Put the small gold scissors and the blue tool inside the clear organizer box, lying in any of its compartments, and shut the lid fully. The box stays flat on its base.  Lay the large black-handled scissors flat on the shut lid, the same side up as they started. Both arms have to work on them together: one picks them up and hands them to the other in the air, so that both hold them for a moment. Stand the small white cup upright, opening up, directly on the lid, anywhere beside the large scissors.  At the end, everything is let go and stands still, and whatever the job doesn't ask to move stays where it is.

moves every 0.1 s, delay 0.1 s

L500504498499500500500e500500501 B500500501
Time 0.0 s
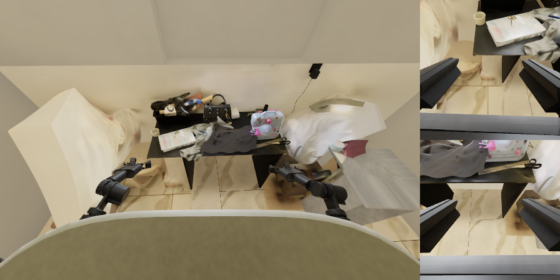C549 R605695366501569572600497502079e607636233 L393690372498565576600500503079e391636235 E500548

L500513496496500498500e500500503
R498499500 L501525490492499495500e501500505
L504537482489499493500e503500506
L508544476486499492500e503499507
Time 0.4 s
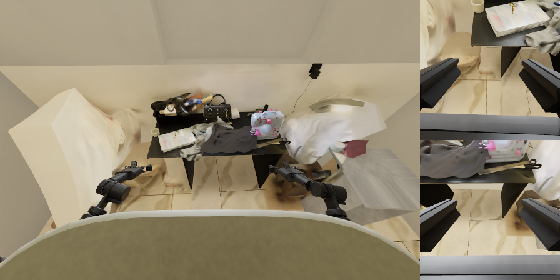C549 R605695366501569572600497502079e607636233 L394699367501572570600497503079e392636236 E500548

L515548470484499489500e504499510
L523548465483501486500e505499511
L531544462482501484500e505499512
L540537460482501482500e505498513
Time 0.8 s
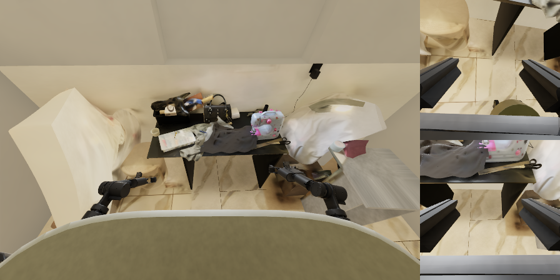C549 R605695366501569572600497502079e607636233 L402720352515586549598481505079e394636239 E500548

L547528459483502480500e505498512
L552516463486502479500e505498511
L554505468488502478500e505498511
L554496473490502478500e505498512
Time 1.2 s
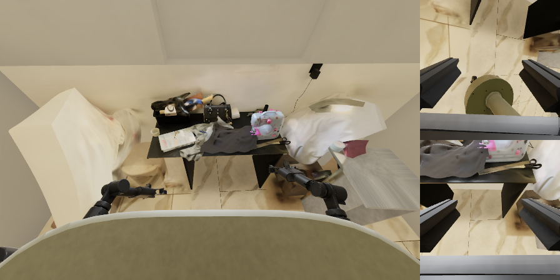C549 R605695366501569572600497502079e607636233 L423732333542587526589455509079e396635244 E500548

L551488480492502479500e505498511
L544483486494501481500e504498509
L535482492497500484500e503498506
L526484496498500488500e502499504
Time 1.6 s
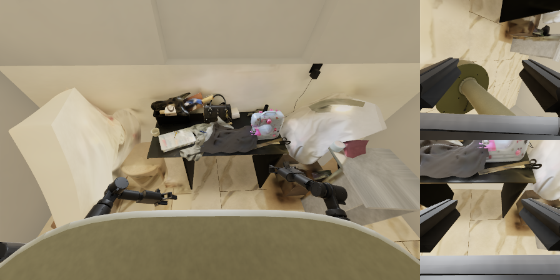C549 R605695366501569572600497502079e607636233 L444728323566573514572432513079e398635248 E500548

L514489499499500493500e501499504
L505495503e500499501
L500498503
L499498503
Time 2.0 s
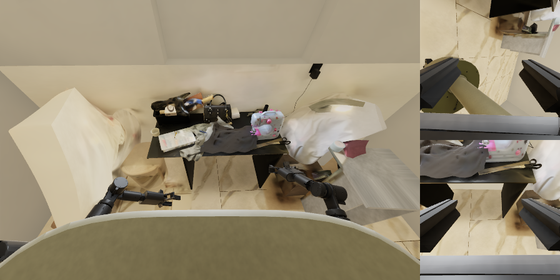C549 R605695366501569572600497502079e607636233 L450724322573567513566426513079e399634249 E500548

L499498504
L499498504
L499498504
L499499502
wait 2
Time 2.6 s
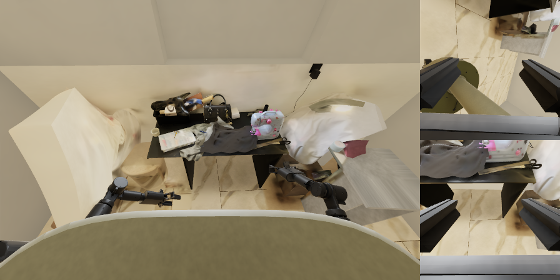C549 R605695366501569572600497502079e607636233 L450724322573567513566426513079e399634249 E500548

hold
R499502499499501501500e499500501
R494510499497503504500e496500507
R486520500493505507500e492500514
R478527499490507510500e488500522
R471530498488509512500e485498526
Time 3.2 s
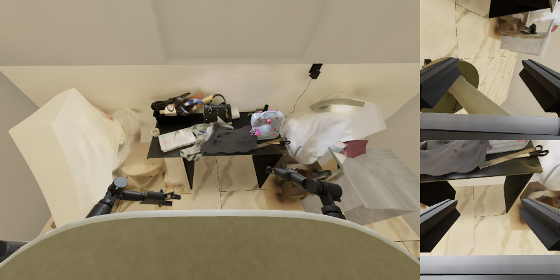C549 R602700365500573568600503497079e605636236 L450724322573567513566426513079e399634249 E500548

R464533496485511513500e482497531
R458533493483512513500e480494535
R453528490482512512500e479492536
R450523487482512510500e477489537
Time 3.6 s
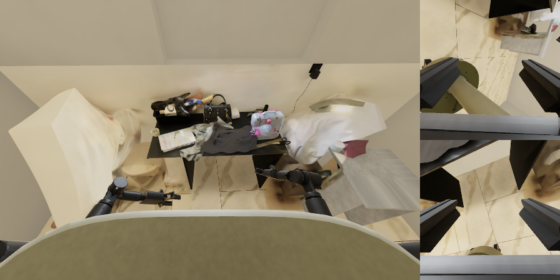C549 R584716362493588548594521475079e596634251 L450724322573567513566426513079e399634249 E500548

R451517484481512507500e477486537
R453511481481511505500e477483537
R460503481483510502500e479482534
R467498480484510499500e480481531
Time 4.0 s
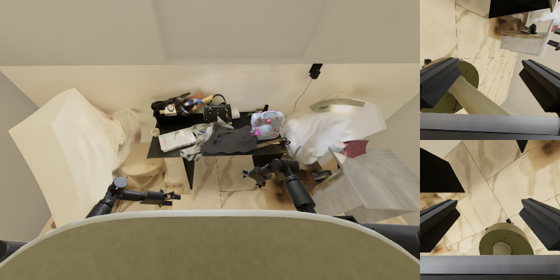C549 R563723354490597523585520451079e587628266 L450724322573567513566426513079e399634249 E500548

R475494482487509497500e481481527
R482492484489507495500e484482522
R487491486491506495500e487484518
R492492491494504496500e491488512
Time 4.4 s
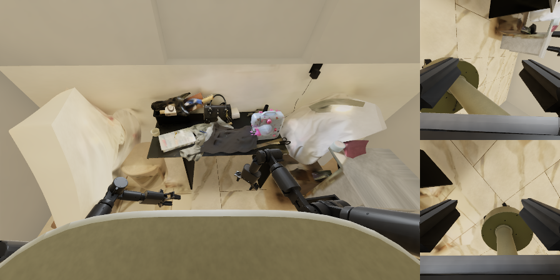C549 R553721346497600504578505438079e580621277 L450724322573567513566426514079e399634249 E500548

R497495495497502498500e495494506
R499498499e499499501
hold
hold
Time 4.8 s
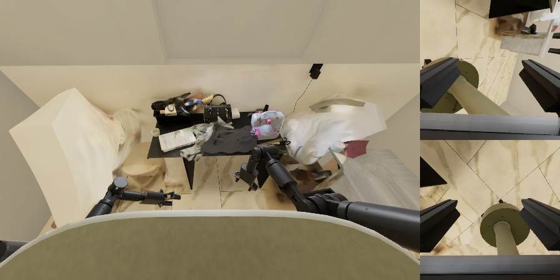C549 R552720344500600499576500435079e577618280 L450724322573567513566426513079e399634249 E500548

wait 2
B505500503
B510501506
B515501508
B518502510
B519502510
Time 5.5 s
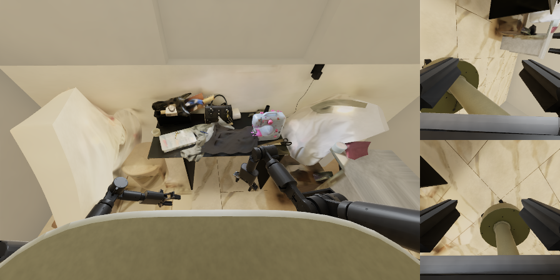C549 R552719349500600500577500436079e578617286 L450723327573567514565426514079e400634254 E500548

B519503510
B518503511
B518503510
B518503511
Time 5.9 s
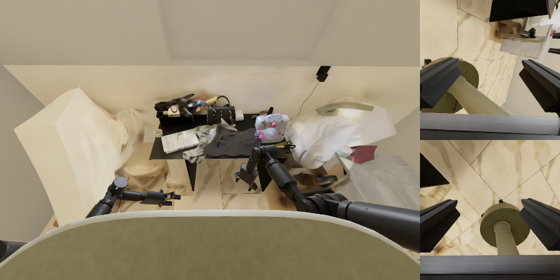C549 R552724346500600500576500435079e578622283 L450728324573567513566426514079e399638251 E500548

B519503511
B519503510
B519503510
B519503510
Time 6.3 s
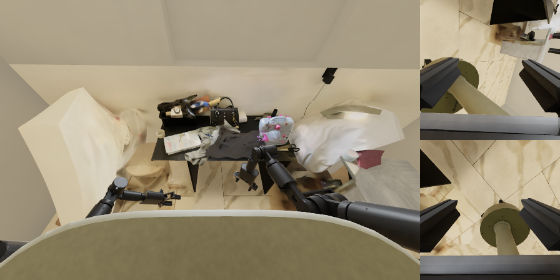C548 R552720350500600500578500437079e579618287 L451724326573567515565426515079e401634252 E500548

B519503510
B519503511
B519503511
B518503511
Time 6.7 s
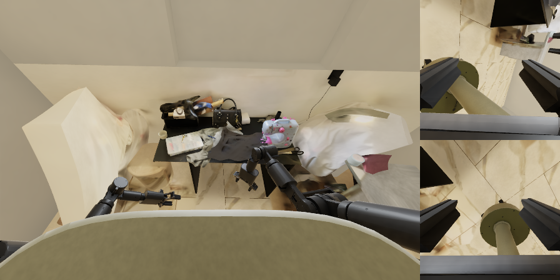C548 R552722348500600500576500435079e578620284 L450726326573567513566426513079e399636253 E500548

B518503511
B518503510
B519503510
B519503510
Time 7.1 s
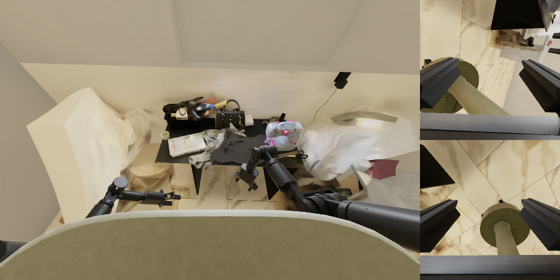C548 R550723347500600500577500436079e576621284 L449727324573567514565426514079e398637251 E500548

B519503510
B519503511
B519503511
B519503511
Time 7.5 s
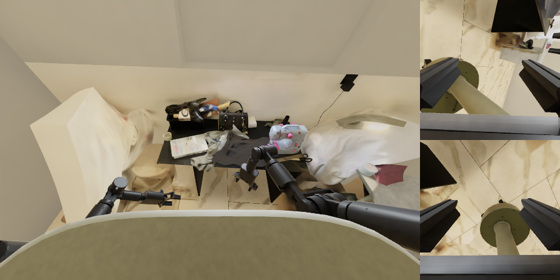C549 R550721347500600500577500436079e577619284 L449726324573567514565426514079e399636251 E500548

B519503510
B519503510
B518503510
B518503510
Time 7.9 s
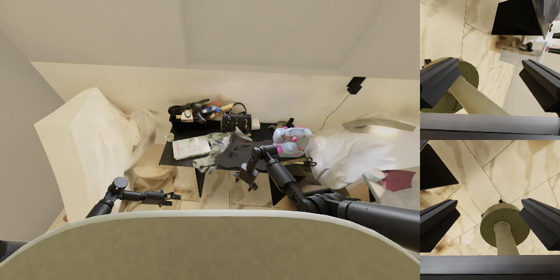C549 R553724345500600500576500435079e579622281 L451728323573567513566426514079e400639250 E500548

B518503511
B519503511
B519502511
B519502511
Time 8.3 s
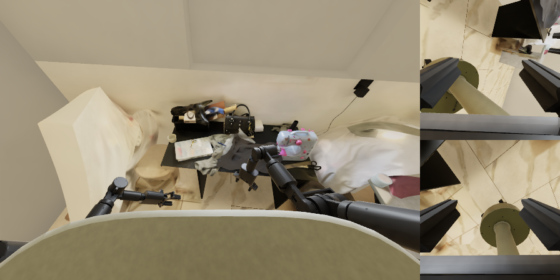C549 R549726350500600500577500436079e576624287 L448730327573567514565426514079e398640253 E500548

B519502510
B519503510
B519503510
B519503510
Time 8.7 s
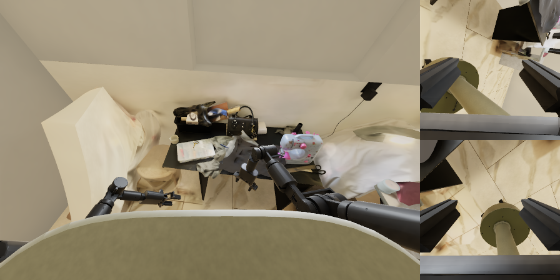C549 R555719346500600500576500436079e580617283 L453724324573567514565426514079e402634251 E500548

B519503511
B519503511
B519503511
B519503510
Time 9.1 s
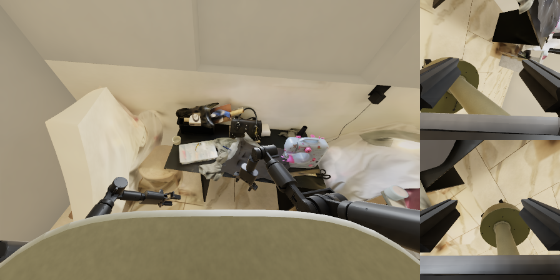C548 R554719347500600500576500435079e579617283 L452723326573567513566426513079e401634253 E500548

B519503510
B519503510
B519503510
B519503511
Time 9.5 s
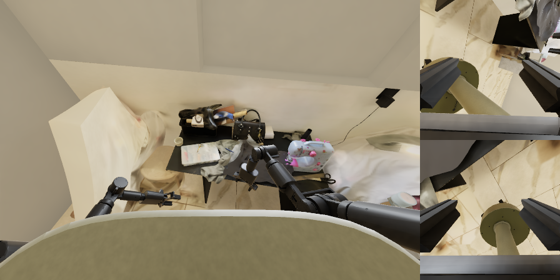C548 R552721350500600500576500435079e578619286 L450725329573567513566426513079e399636256 E500548

B518503511
B518503511
B518503510
B519502510
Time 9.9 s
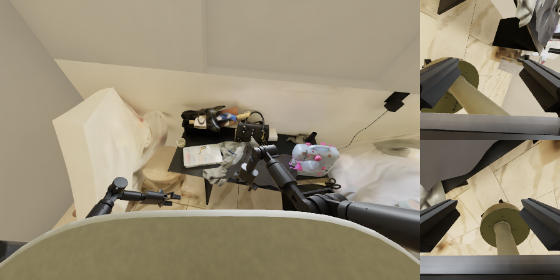C548 R549721353500600500577500437079e575619289 L447725329573567515565426515079e398636255 E500548

B519502510
B519502510
B519503511
B519503511
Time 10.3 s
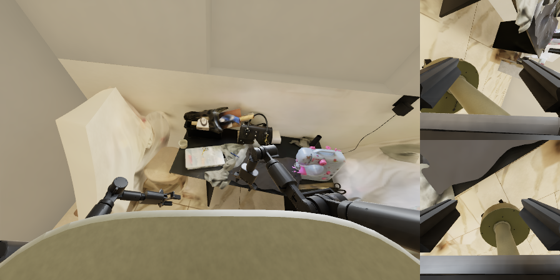C548 R551721346500600500576500435079e577619283 L449726325573567513566426514079e398636252 E500548

B519503511
B519503510
B519503510
B519503510
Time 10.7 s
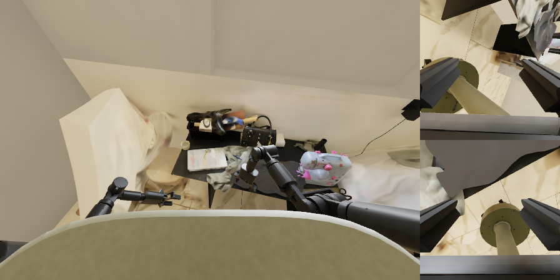C548 R554726349500600500577500436079e580624286 L452731327573567514565426514079e402641253 E500548

B519503510
B519503511
B519503511
B519502511
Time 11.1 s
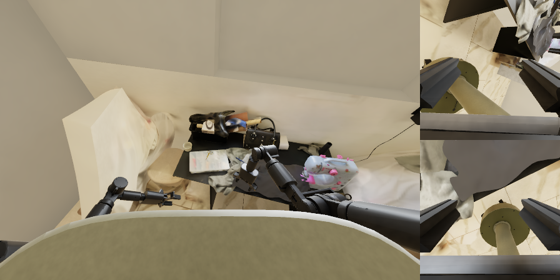C549 R550722341500600500577500436079e576620278 L448727319573567514565426514079e398637246 E500548

B519502510
B519502510
B519503510
B519503510
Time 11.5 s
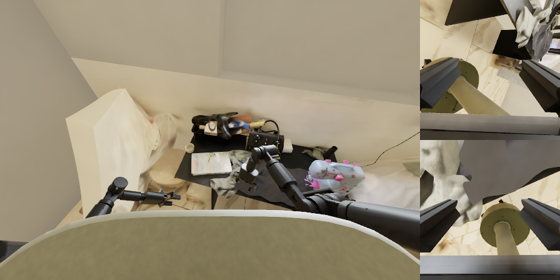C547 R555716356500600500577500437079e581614293 L453720332573567515565426515079e403631259 E500548

B519503511
B519503511
B519503511
B519503510
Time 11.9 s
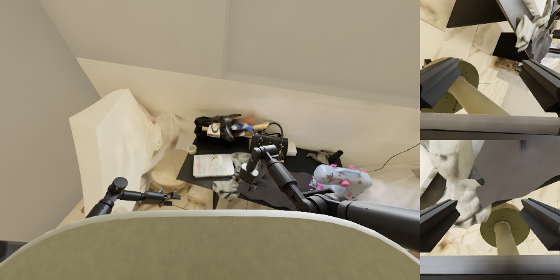C549 R551722348500600500577500436079e577620284 L450726325573567514565426514079e399637252 E500548

B519503510
B519502510
B519502510
B519502511
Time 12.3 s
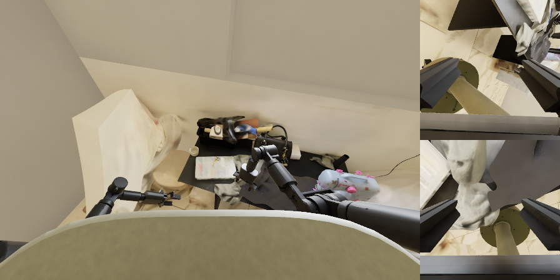C548 R552722349500600500577500436079e578620285 L451726326573567514565426514079e400637253 E500548

B519503511
B519503511
B519503510
B519503510
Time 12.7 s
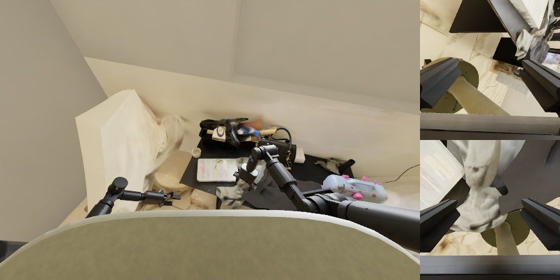C549 R551723346500600500577500436079e576621282 L449727324573567514565426514079e398637250 E500548

B519503510
B519502510
B519502511
B519502511
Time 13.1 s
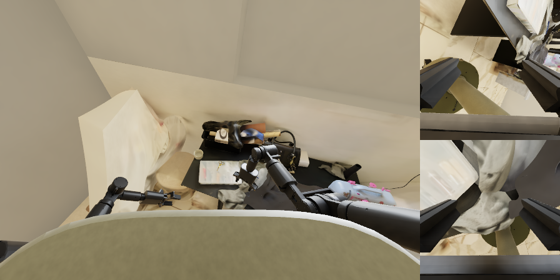C549 R551724348500600500577500436079e577622285 L450729325573567514565426514079e399639252 E500548

B519503511
B519503510
B519503510
B519503510
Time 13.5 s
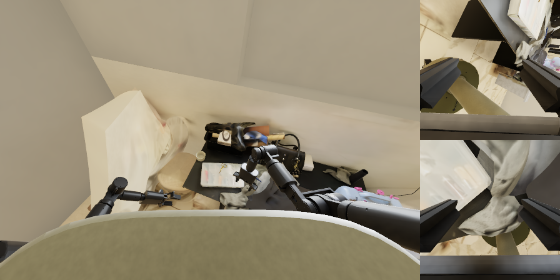C548 R550720349500600500576500435079e576618286 L448724328573567513566426513079e397634255 E500548

B519503510
B519502511
B519502511
B519502511
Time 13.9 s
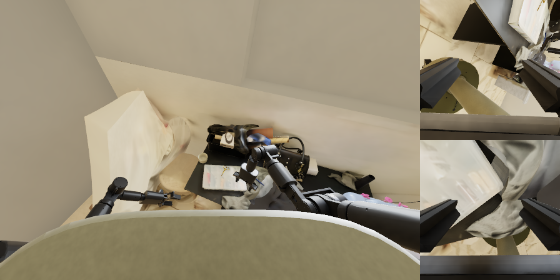C549 R554720350500600500577500436079e580618287 L452724328573567514565426514079e402634255 E500548

B519503510
B519503510
B519503510
B519503510
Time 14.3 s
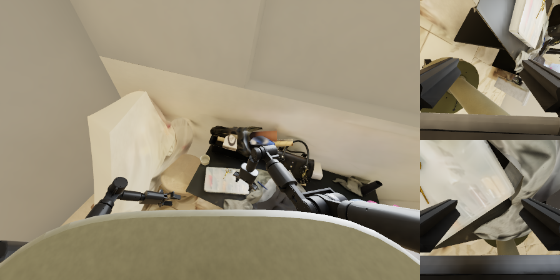C548 R554722347500600500577500436079e580620284 L452726325573567514565426514079e402637251 E500548

B519502511
B519502511
B519502511
B519503511
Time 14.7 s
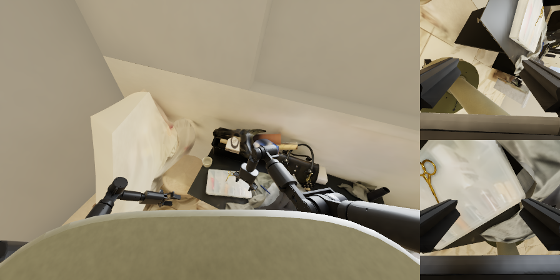C548 R554720350500600500577500436079e580619287 L452725327573567514565426514079e402635253 E500548

B519503510
B519503510
B519502510
B519502510
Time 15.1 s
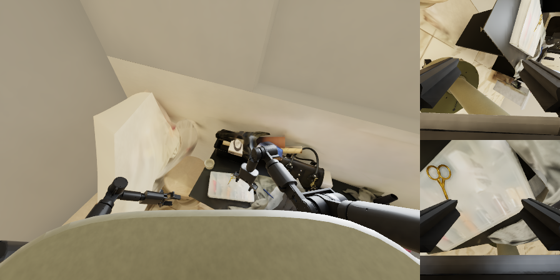C549 R552721349500600500576500435079e578619286 L450725328573567513566426514079e399635254 E500548

B519502511
B519503511
B519503511
B519503510
